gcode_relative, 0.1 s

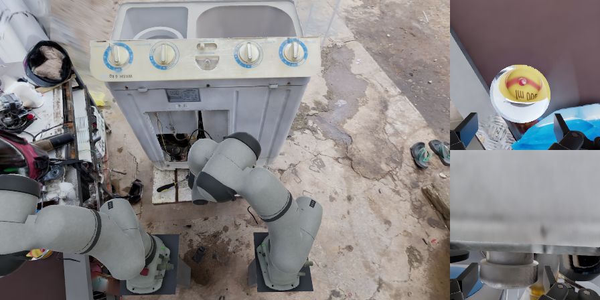R 520 62 193, 97 4 -24, -4 100 -1, 78. L 32 790 235, 6 -3 -100, 19 98 -2, 88. Camera -175 -41 1361, 49 -1 -87, -2 -100 0

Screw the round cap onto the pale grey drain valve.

T1 G91 G1 X0.2 Y-0.9 Z0.3 A0.0 B0.0 C4.0 S77.6
T2 G91 G1 X0.0 Y0.0 Z0.0 A0.0 B0.0 C0.0 S87.9
